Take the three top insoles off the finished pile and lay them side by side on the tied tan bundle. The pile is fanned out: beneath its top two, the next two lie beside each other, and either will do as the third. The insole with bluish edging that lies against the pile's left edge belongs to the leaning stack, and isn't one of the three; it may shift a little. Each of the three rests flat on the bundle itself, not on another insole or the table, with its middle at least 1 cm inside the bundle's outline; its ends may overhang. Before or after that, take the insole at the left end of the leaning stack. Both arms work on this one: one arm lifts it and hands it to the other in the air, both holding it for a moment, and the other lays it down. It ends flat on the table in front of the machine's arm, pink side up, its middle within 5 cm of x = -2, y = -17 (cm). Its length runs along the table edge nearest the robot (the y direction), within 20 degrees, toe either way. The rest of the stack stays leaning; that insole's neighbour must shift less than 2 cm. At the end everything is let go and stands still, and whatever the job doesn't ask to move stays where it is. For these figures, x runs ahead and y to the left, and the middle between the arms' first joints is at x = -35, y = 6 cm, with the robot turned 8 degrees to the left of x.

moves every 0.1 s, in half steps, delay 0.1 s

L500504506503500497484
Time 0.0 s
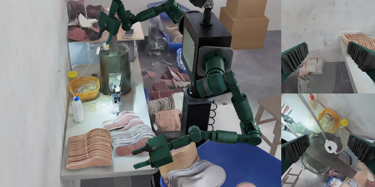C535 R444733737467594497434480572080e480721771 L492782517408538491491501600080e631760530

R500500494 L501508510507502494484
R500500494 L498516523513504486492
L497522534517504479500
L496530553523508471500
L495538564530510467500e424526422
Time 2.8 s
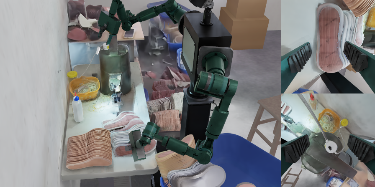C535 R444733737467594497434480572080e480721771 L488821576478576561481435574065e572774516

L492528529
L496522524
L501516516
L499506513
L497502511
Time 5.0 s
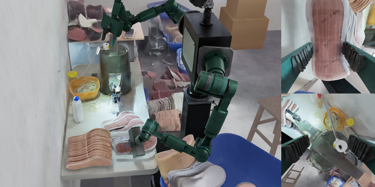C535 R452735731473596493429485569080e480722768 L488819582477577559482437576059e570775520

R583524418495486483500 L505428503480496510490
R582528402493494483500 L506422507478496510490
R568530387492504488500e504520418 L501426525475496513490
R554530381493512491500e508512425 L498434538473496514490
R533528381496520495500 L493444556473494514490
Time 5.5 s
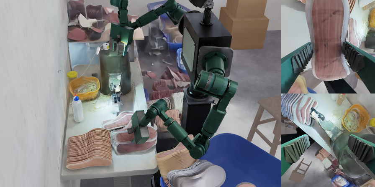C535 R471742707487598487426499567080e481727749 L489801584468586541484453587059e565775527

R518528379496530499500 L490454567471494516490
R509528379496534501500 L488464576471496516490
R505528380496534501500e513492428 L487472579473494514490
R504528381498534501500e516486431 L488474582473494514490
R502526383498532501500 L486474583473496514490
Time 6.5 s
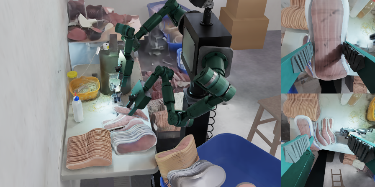C535 R475758644480598491478505597080e494727706 L484787620446584494480494598059e543761569

R494548421498510501500 L495490535489498505490e469466532
R492546442 L496494524493498504490e465470514
R492540457e506482484 L496492514495500504490
R494528473e496482493 L499496504
R496516485
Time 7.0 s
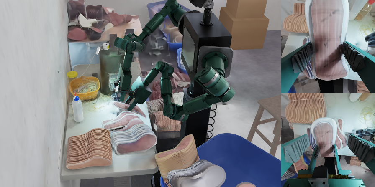C535 R473770628479598492485505599080e500724696 L483785626442581487479500598059e538755576

R498506492 Le479492493
Le479492493
hold
hold
hold
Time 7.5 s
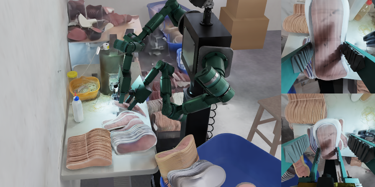C535 R473771626480598492485505599080e500723696 L483784627442581488479500598059e536754575

hold
hold
hold
hold
hold
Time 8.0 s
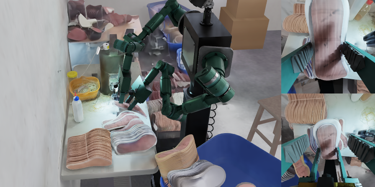C535 R473771626480598492485505599080e500723696 L483785627442581488479500598059e536754575

R498508499
R496518495498498501500
R494532493
R492542494498498499500
R495534495e493504510
R495524497e490496509
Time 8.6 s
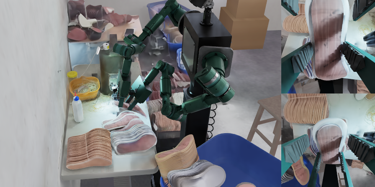C535 R471778625480597490484507598080e501725696 L483785627442581488479500598059e536754575

R496510499501500502466
R500502500500500500466
R500500500500500500475
R500500500500500500486
R500500500500500500488
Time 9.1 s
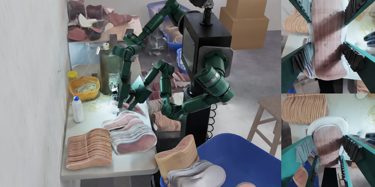C535 R471780625480597490484507598059e500725698 L483785627442581487479500598059e536754575

R500500500500500500488e493492504
R500500500500500500488e493492504
hold
hold
hold
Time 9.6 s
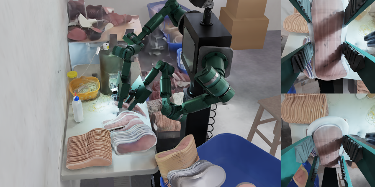C535 R471780625480597490484507598059e499724698 L483785627442581487479500598059e536754575

L498500501500500500515
L498500501500500500515
L500500500500500500509
hold
hold
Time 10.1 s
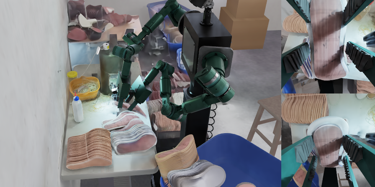C535 R471780625480597490484507598059e499724698 L483784627442581488479500598074e536754575

hold
L509492502
L518486503
R499500511 L532474495
R498502521 L546466485e491494496
R499506548502498499490 L543476453e485508469
R503510570502496499490 L533488424
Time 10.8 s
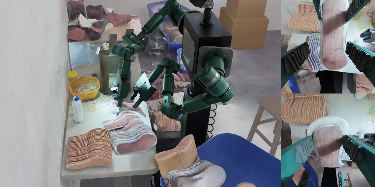C535 R470780628479597489483507598059e497726702 L491779625442581488479499598074e536754575

R515516591507486496490e467530576 L524498425
R527520603513476494490e470528579 L521500436
R535526602517468493490 L514500454
R542530596519464493490 L509500473
R540534584522458490490 L503500489e486496487
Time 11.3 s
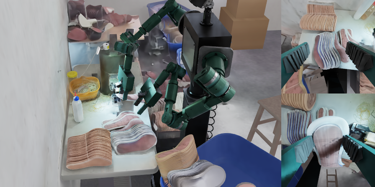C535 R477784651485599495464499593059e491733719 L496778609442581488479500598074e536759565

R540540576524454489490 Le483492492
R539544566524452489490
R538548560524450489490
R538550554526450489490
R537552550526450489490
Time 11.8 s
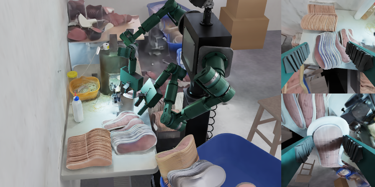C535 R487795669493599512426487566059e490736727 L497778608442581488479500598074e534758563

R536550548526448489490
R535550548526448489490 Le486492496
R531554543524454489490 Le484490494
R528560540521458492490
R516566529513472494490e523530500
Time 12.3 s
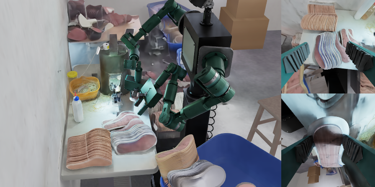C535 R496809682493594532404485523059e493739726 L497778608442581488479500598074e532757563

R507570517507486496490
R501568510504496499490
R499564504
R499544502 Le484490494
R501526502 Le482490495
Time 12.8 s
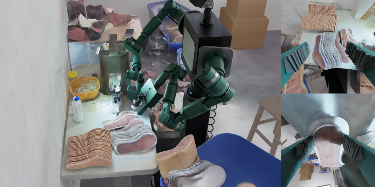C535 R497826686492593536402486513059e497745726 L497778608442581488479499598074e532757563

R502512499500498500515
R502504499500498500515
R500500500500500500510
hold
hold
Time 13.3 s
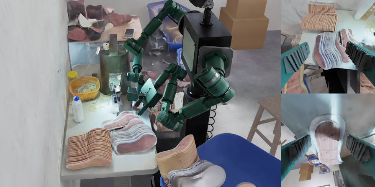C535 R497828686491593536402486512073e498746726 L497778608442581488479500598074e530756562

hold
hold
hold
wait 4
R500490500 L493506504504500499491
R500480500 L485512506506500500491
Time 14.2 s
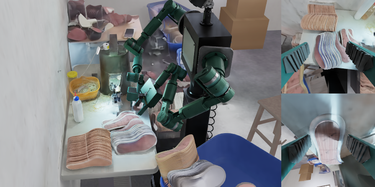C535 R497828686491593536402486512073e498745726 L496778609442581488479499598071e530756562

R499456502 L469526515515496500496
R499436504498502499500 L456538521520496498500
R499412517491504496500 L437552528529494498500
R499396532486506496500 L425564536534492497500
R493388548483508492500 L419568537539492497500
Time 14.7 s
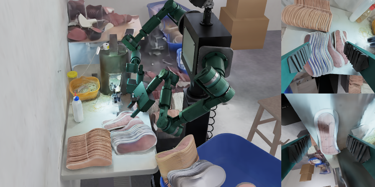C535 R498812688494595532402489514073e493741732 L485787615443582502476481595066e529758553

R493384556479510491500 L417568538539492497500
R484384563477512492500e471468597 L427570535530494498500
R477386565479512491500e477464596 L437570534525496499500
R470392564481512493500 L457564531516498499500
R464396564481510493500 L472558525508498498500
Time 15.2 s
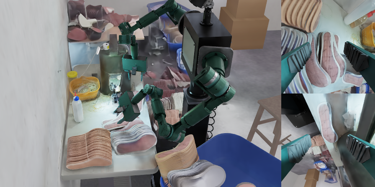C535 R494782702504599513403500525073e484731755 L466806625444580523470455584066e531761544

R463412558482508495500 L485538519e514506519
R463426552484508496500 L494522514e513506515
R470442542490506494500 L498512507
R476452534493506496500
R485468521493504498500
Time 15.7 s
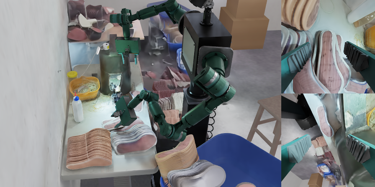C535 R486761716509600500405509531073e482719775 L462813627445580524469454583066e533762546

R491482513
R495492505
hold
hold
hold
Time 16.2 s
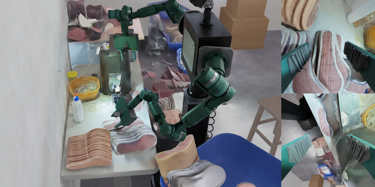C535 R484758718510599497406510532073e482717779 L462813627445580524469454583066e533762547

hold
L495510504
L490520509498502499500
L488536516
L486546523498504499500
L493538519
L498524515
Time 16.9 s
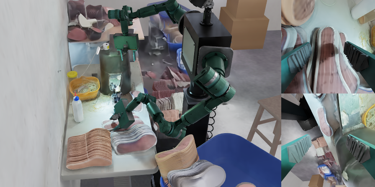C535 R484758718510599497406510531073e482717779 L460822630446581523470456585066e533761550

L500512508500500500475
L501502504500500500475
L500500500500500500484
L500500500500500500488
L502500499500500500488
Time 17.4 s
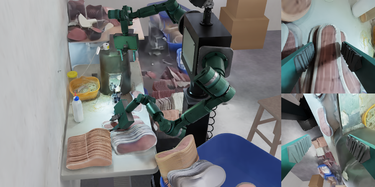C535 R484758718510599497406510531073e482717779 L459824632446581523471456585054e533761553

L500500500500500500488
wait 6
L499496498500494500490
L497492497500488500490
L493480496500484500490
L490470493498480501490
L486444487496492499490
L485420483493504498490
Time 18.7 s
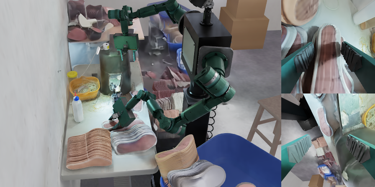C535 R484758718510599497406510531073e482717779 L458819631444581516461457581054e532759556

L474422468491510496490
L466436454488512495490
L450460433486514496490
L437478418484518496490
L430496406484518494490
